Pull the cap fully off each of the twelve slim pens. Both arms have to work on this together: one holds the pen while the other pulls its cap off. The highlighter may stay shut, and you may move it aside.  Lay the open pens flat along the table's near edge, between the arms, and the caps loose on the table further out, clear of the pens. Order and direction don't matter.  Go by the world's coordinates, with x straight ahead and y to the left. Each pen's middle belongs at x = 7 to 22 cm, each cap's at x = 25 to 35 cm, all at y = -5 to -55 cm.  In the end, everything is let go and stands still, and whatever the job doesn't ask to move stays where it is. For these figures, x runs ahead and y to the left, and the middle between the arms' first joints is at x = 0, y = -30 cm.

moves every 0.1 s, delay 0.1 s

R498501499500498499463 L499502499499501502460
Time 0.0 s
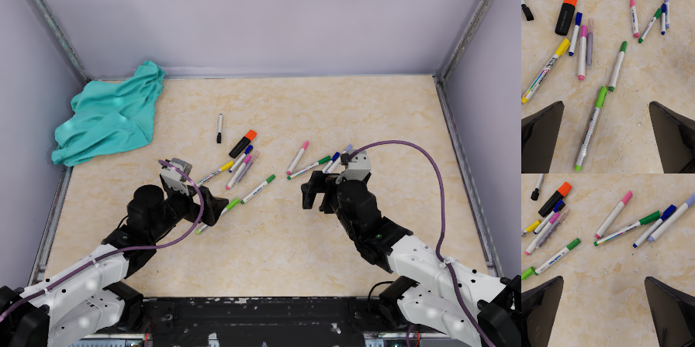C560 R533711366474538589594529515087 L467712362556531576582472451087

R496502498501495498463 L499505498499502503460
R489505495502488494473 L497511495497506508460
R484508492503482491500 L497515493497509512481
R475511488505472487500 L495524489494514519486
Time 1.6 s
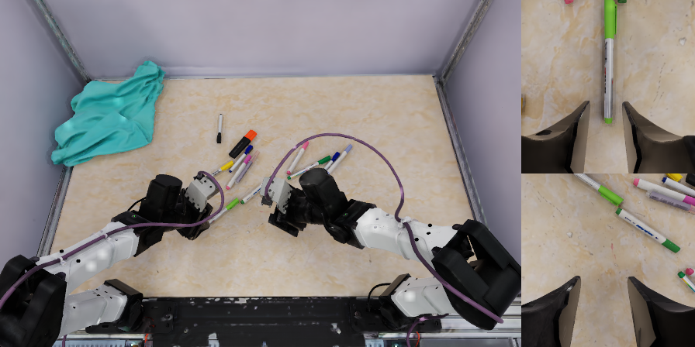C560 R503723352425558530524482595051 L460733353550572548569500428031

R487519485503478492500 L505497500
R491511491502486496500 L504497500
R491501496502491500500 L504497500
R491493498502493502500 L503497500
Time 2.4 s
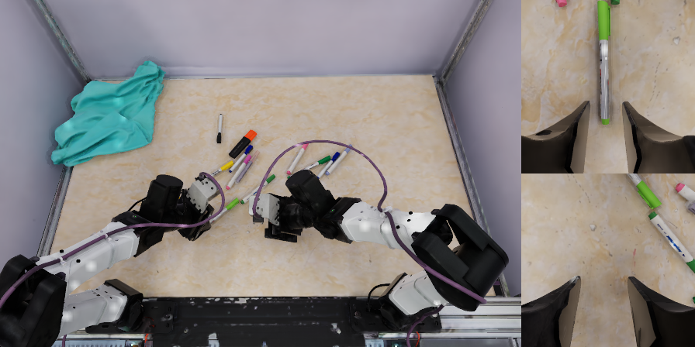C560 R501729348426566516503479598051 L461733353552572546567500426031

R493493500501497502500 L500498502
R496496500
R498498501
hold
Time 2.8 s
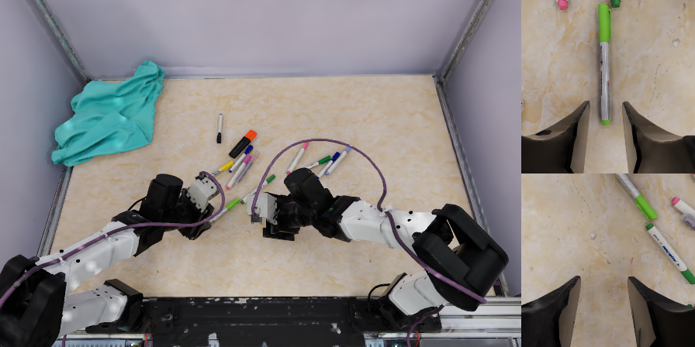C560 R499727348424564515500477597051 L461732353552572547567500426031

R501502499
R502502500
R502502500
R501502499
R501502499
R501502500
R501502500
R501502500
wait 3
L504501504
L508503508500499500500
L508508510
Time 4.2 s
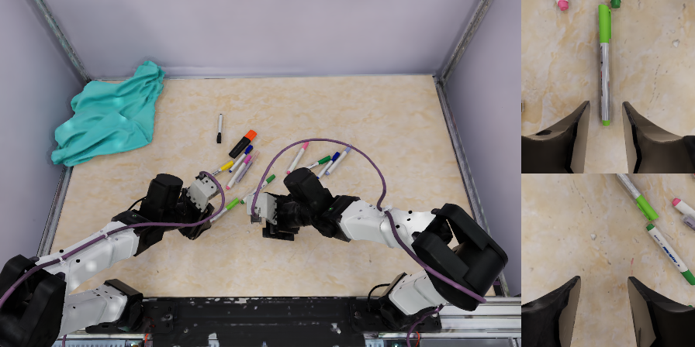C560 R498727348424564514500478598051 L461732353552572547567500426031

L508513509
L505515507
L504516506
L502517503
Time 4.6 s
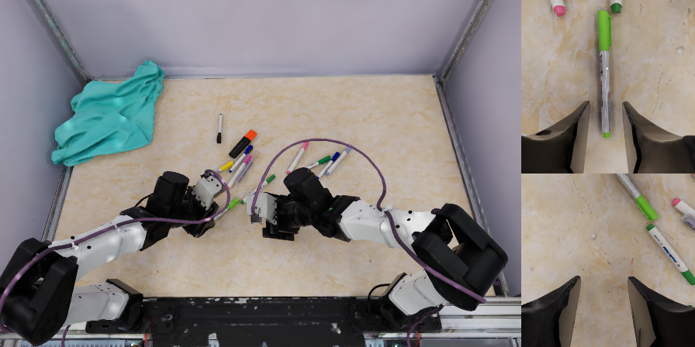C560 R498727348424564514500478598051 L463735356552572546566500425031

L499519499
L497519496
L497516496
L498513496
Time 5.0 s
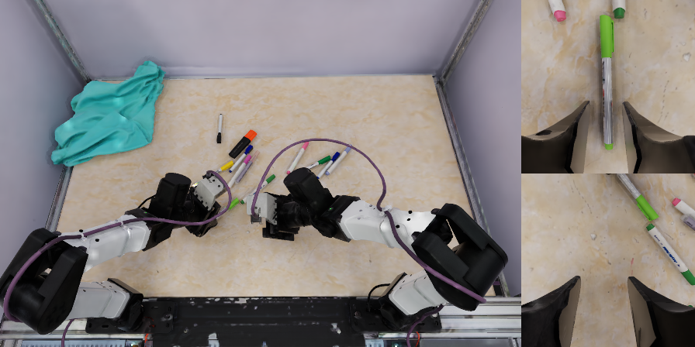C560 R498727348424564514500478598051 L464738357553571547566500425031

L497511495
L496511494
L496512493498498501500
L495512492497498501500
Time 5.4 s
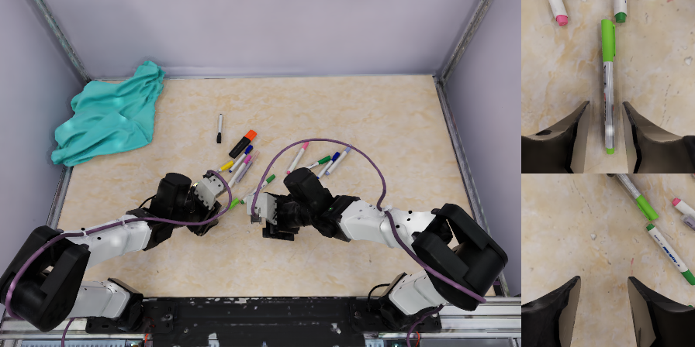C560 R498727348424564514500478598051 L465738358553570548567501425031

L496511493497498501500
L498506496
hold
L499502499
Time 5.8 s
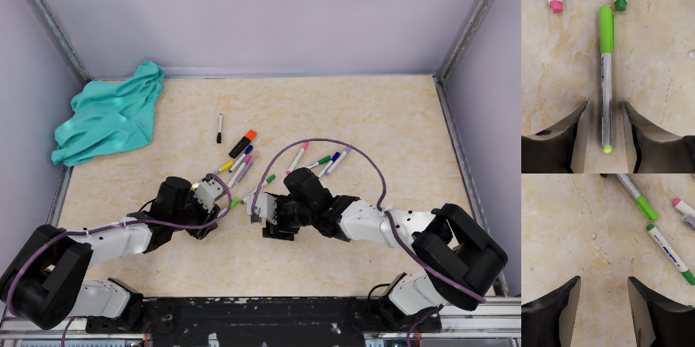C560 R498727348424564514500478598051 L464740356552571547568500426031

L499502499
L499502498
L499502498
L499502498
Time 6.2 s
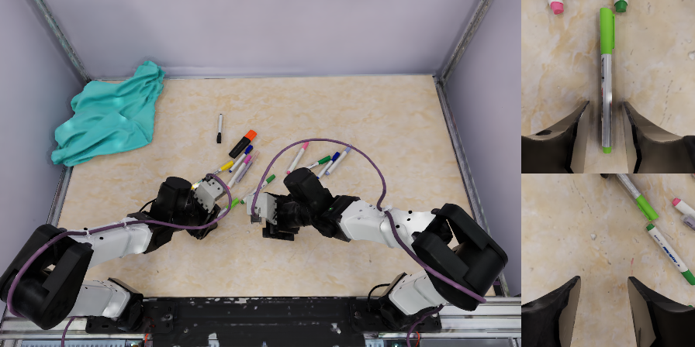C560 R498727348424564514500478598051 L464740356552571548568500427031

L499502498
L499502498
L499502498
L499502498
L499502498
L499502498
L499502498
L499502498
L499502498
L499502498
L499502498
L499502498
L499502498499500501469
L499502498499500501469
L499502498499500501479
L498501499499500501491
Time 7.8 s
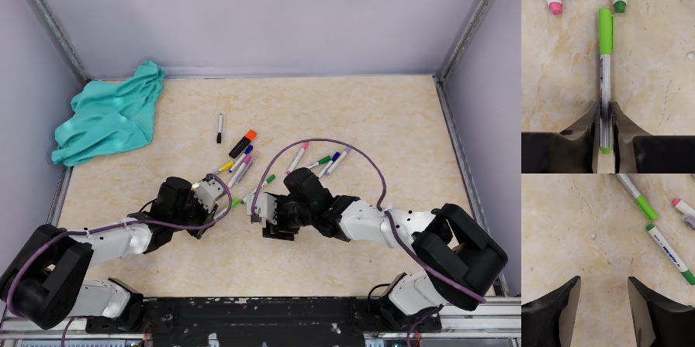C560 R498727348424564515500478597051 L464740356552571548568499426009

L498502499499500501491
L498501499499500501491
L500482502501500500491
L501462505503500499491
L502450504502503499491
L505440507503505497491
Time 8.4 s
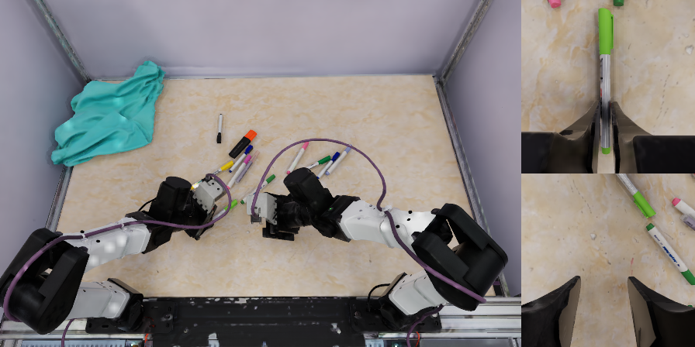C560 R499727348424564515500478597051 L463739355551573546568499427009

L510446507502512495491
L512458500499519494491
L512472493495529493491
L515478489492537492491
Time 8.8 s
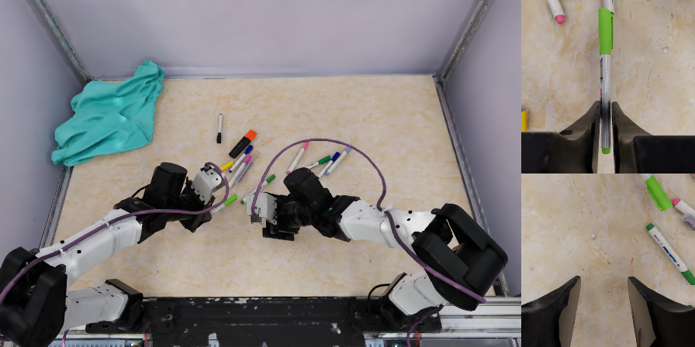C560 R499727348424564515500478597051 L463728354554575539562496421009

L519479488491543490491
L520477486491546488491
L519478486494542487491
L517480487495537487491
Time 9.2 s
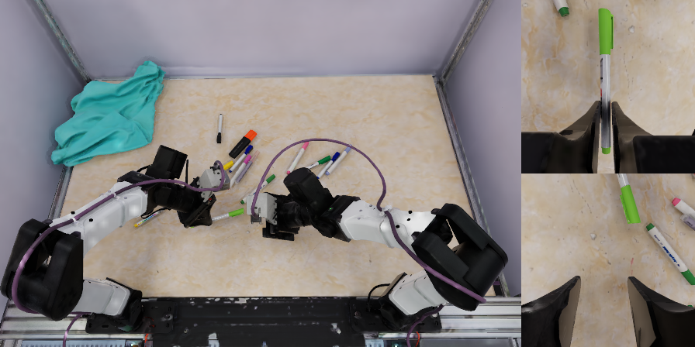C560 R499727348424564515500478597051 L465728351562578510537483409009

R496500500 L514488489498528487491
R492499500 L512494494500521488491
R482499500 L510493500502513489491
R471496500 L510488506504508489491
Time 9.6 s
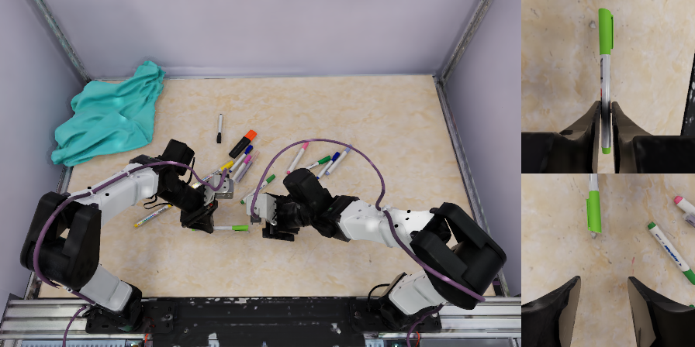C560 R499729347425565514500478598051 L467730345565574482507471404009

R461492503 L511484510505504490491
R455487507502502504500 L511482511506502490491
R461485509503503505500 L511482512505501490491
R467485509503503505500 L511482512505501490491
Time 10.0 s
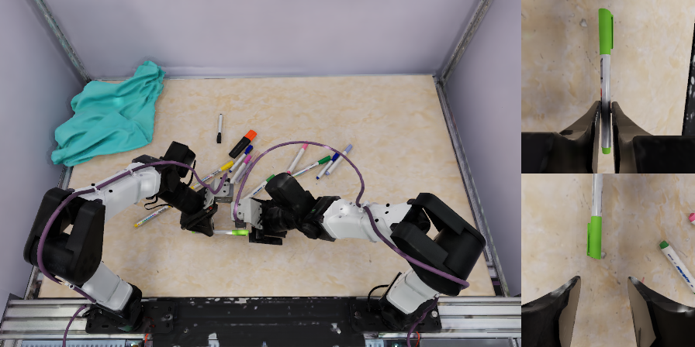C560 R490731346427568511497480598051 L467730344565573479503471404009

R478486508502503505500 L510483512505501491491
R484486508502503505500 L508486509504501493491
R488486507502502505500 L505491505503501496491
R489487506502502504500 L502495502
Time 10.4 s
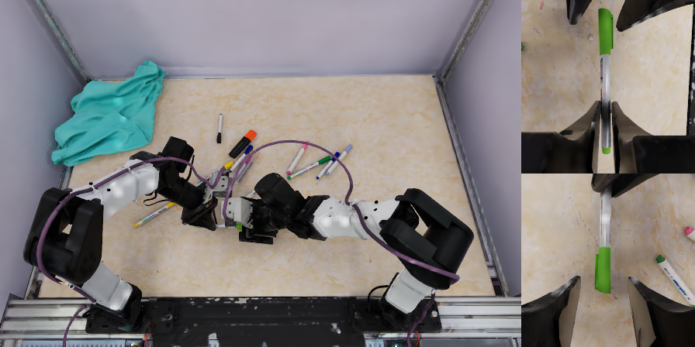C560 R486731346427567513498479598051 L469727346569569481500473404009

R489487505502501504500 L501497501
R489487505502501504500 L500498501
R489488504502500504500
R492492503501500503500
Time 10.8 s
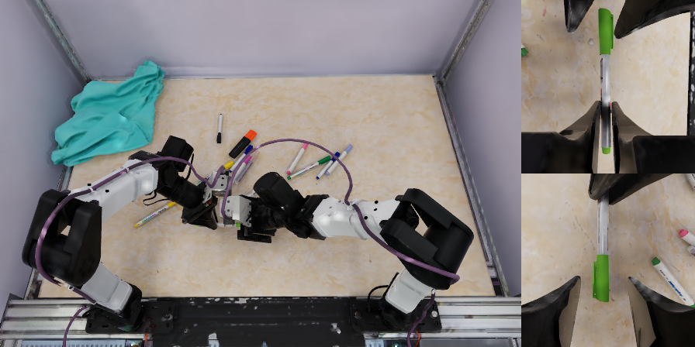C560 R485729347426566514500478598051 L470726347571568481499475403009

R496496501
hold
hold
hold
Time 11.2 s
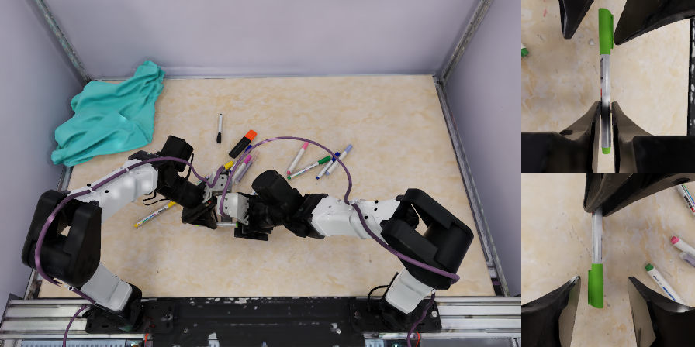C560 R483727348425564515501478597051 L470726347571568481499475403009

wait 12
R499501496500500500490
R497502493500500500490
R497502494500500500460
R499502497500501500460
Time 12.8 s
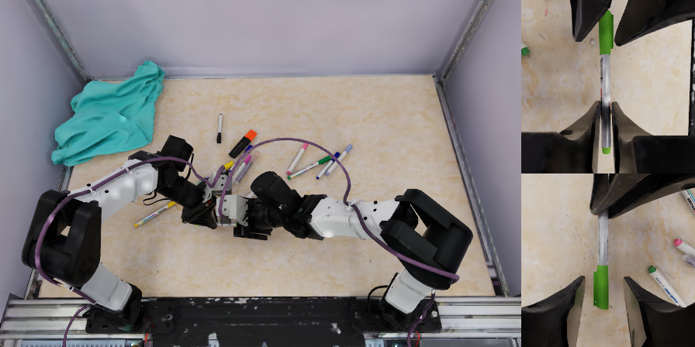C560 R482727346425564514499478597036 L469726347570569482499475403009

R502502501500502500469
R502503501500502500488
R503503501500502500488
R502503501500502500488
R510502501 L493501500
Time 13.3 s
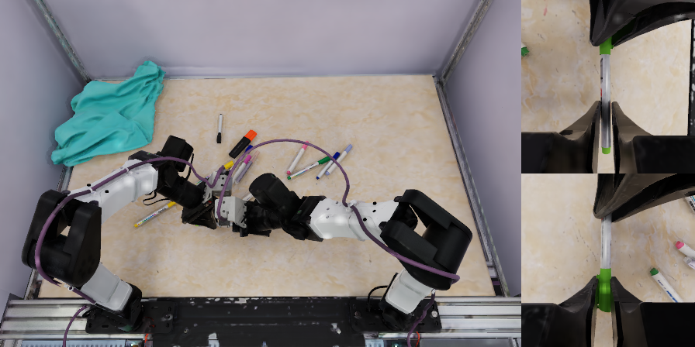C560 R482727346424564514499478597013 L469726347570569482499475403009

R517502501 L485501500
R525502500 L477501500
R533502497 L471502499
R543504496498500496490 L463504497
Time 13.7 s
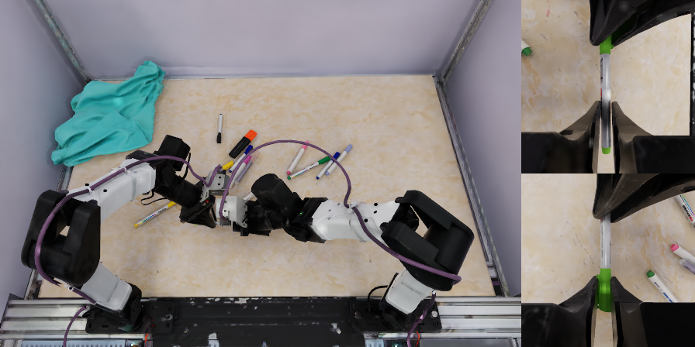C560 R481726347421560516501475597013 L469725347573566482497476403009

R551511495496501493490 L455508497499499506491
R547515500494502490490 L455509491499498511491
R541517506492503488490 L459508483499498514491
R507506516491498493490 L483503461501502507491
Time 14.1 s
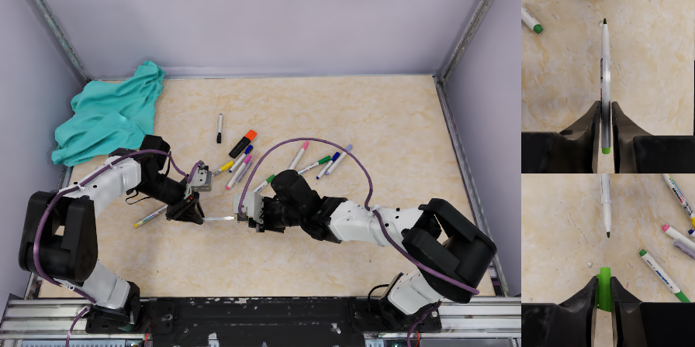C560 R491725349422560518504476597013 L460725350574566486502478403009

R484500526490496497490 L493502444503504503491
R460497533488495499490 L495505436505503502491
R448499532486496499490 L497506439507502501491
R436495518485496499490 L498507449508500501491
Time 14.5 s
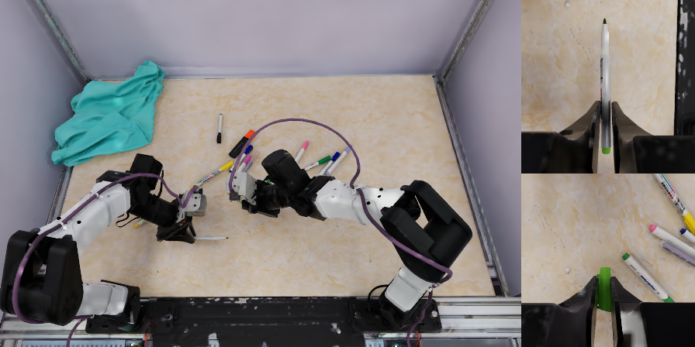C560 R485726359424564514504484599013 L457725335571569488499484401009

R430491509484497499490 L498507455508499501491
R436501496485497499490 L498512467507498501491
R446515491486497498490 L498519475505498502491
R468528489488499497490 L497524484502498502491
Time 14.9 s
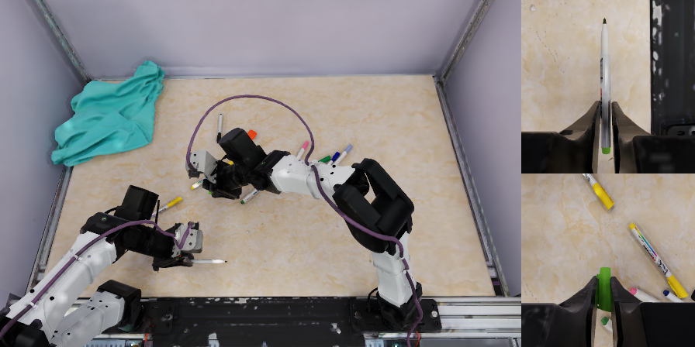C560 R462723367423563507502492600013 L457726322572570497498498400009

R482534490490499496490 L498525490501498502491
R493528492493499497490 L498525496
R495518496496499500490 L499525499
R495511499 L500524500
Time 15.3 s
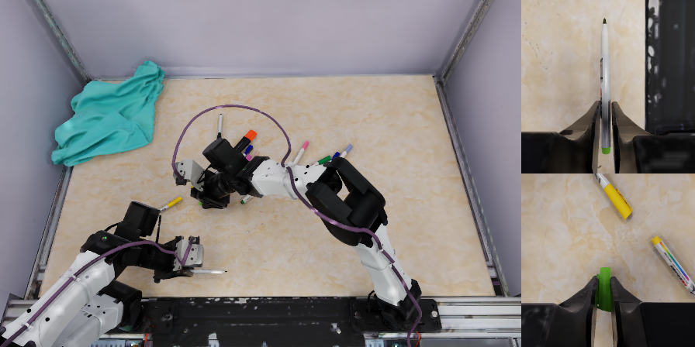C560 R456735364426568501502501600013 L456732319571571499499500400009

R494509499500499503490 L500522501
R496510498 L501518501
R498512496 L500517500
R501511495 L500512499
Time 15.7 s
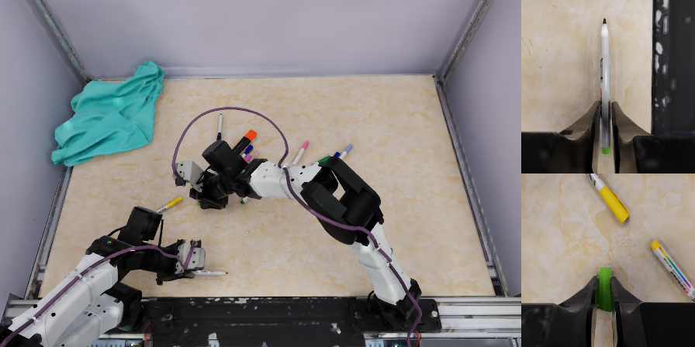C560 R454737366425566502503500600013 L456737319571571500499501400009

R502509494498498499490 L500509498
R503507493498498499490 L500506498
R503506493498498499490 L499506497
R503506493498498499490 L499506496
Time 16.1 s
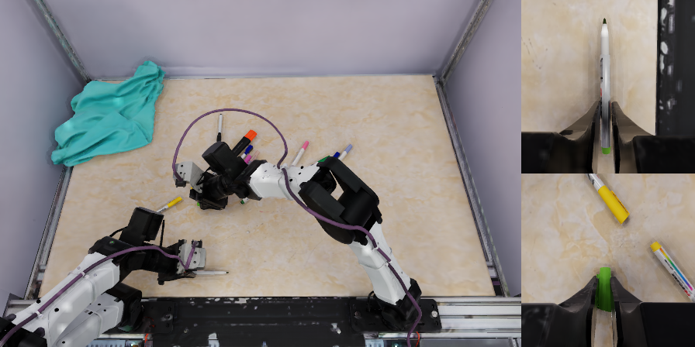C560 R454738366424566502503500600013 L456738320571570501500501400009

R503506493498498499490 L499506495497500501491
R502506494498498499490 L499506495497500501491
R501504495 L499504497
R500502496 L499502498
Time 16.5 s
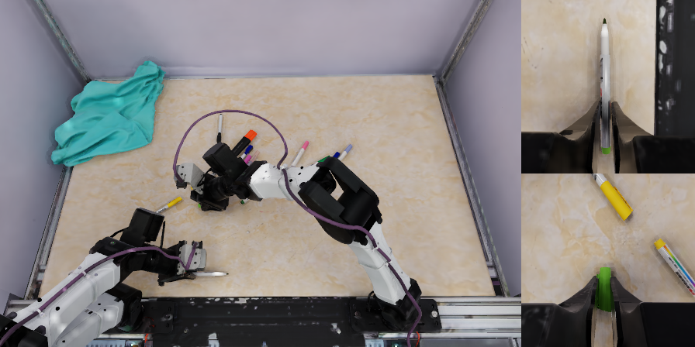C560 R455739365425566501502501600013 L456740319571571500500500400009

R501501497
R501502498
R501502499
R501501500
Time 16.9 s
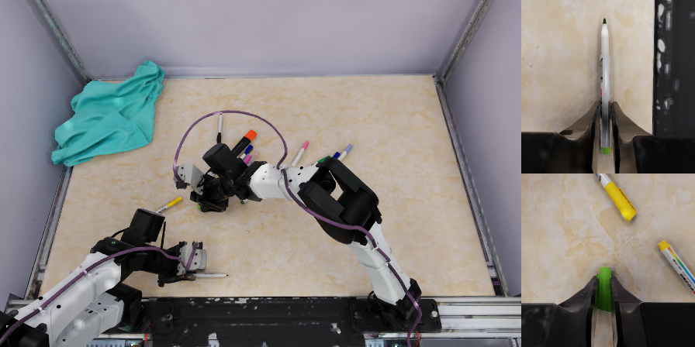C560 R454740364425566500501502600013 L456740319570571499500499400009

R501501500
R501501500
R501501500
R501501500
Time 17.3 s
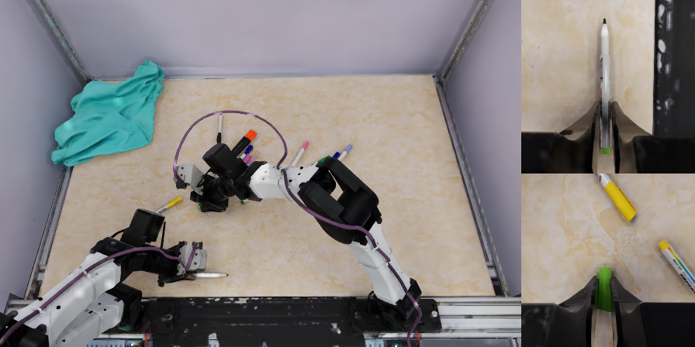C560 R454740364425566500501501600013 L456740319571571499500499400009

R501501500
hold
R501501500
R501501499
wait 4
R501501500499500500514 L500500499500500500515
R501501500499500500512 L500500500500500500515
R501501500499500500511 L500500500500500500514
R501501502
R501501502
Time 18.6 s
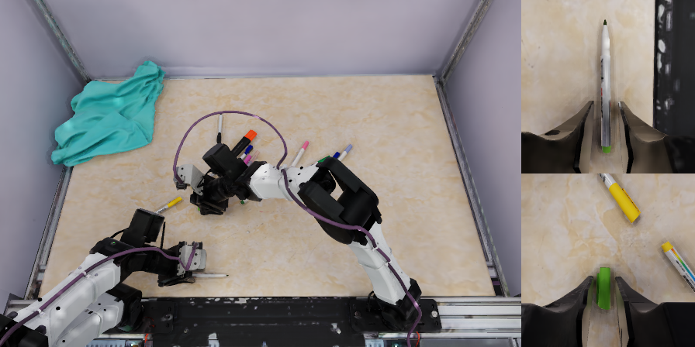C560 R454739364424565498500502600024 L456740319571571499500500400023

R501501502
R501501502
R498484504502501501500 L503483507503500499500
R495466507503501503500 L506465514507500498500
R501447504504501503500 L504453516507499497500
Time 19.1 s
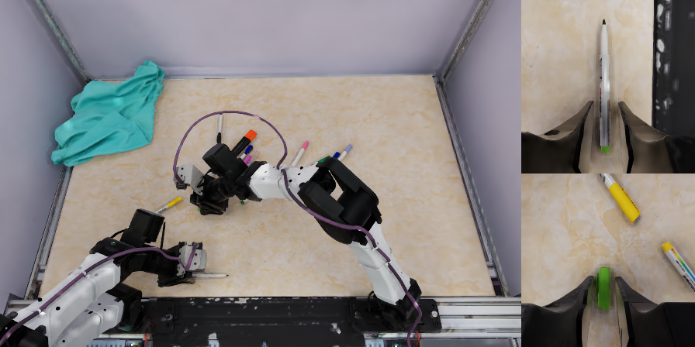C560 R454739364425566498500503600024 L456739318570571499500499400023

R505428503505501503500 L502446519507498497500
R519425498509501505500 L492459516502495499500
R529425495512501507500 L485472514498492500500
R551443486516501507514 L475483521497488500507
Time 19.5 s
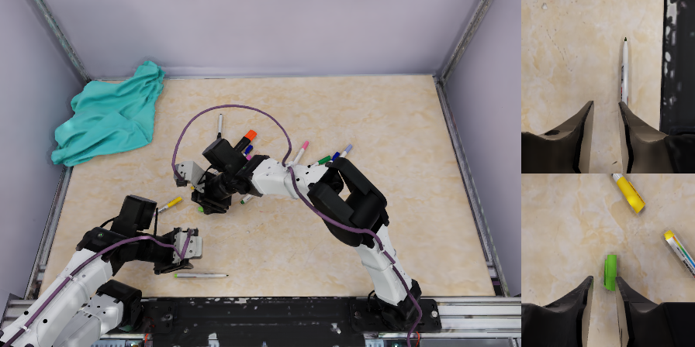C560 R459731361427568497500504600024 L456726325572569507504507400023

R569468478517500504514 L471488528498486499507
R577486477518500503511 L463490539499483498506
R573488483520501505500 L460489546501481497500
R555485492521500508500 L454492555502479497500
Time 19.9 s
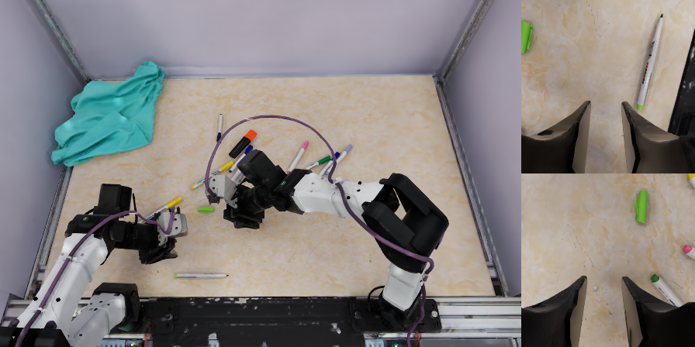C560 R482727349429571501499498600038 L444725333567572517525500403030

R541485498520500509500 L450495561503477498500
R522488505518500509500 L454503559505479499500
R512493508515500508500 L458509557507481500500
R502491511512500507500 L469511546508486500500
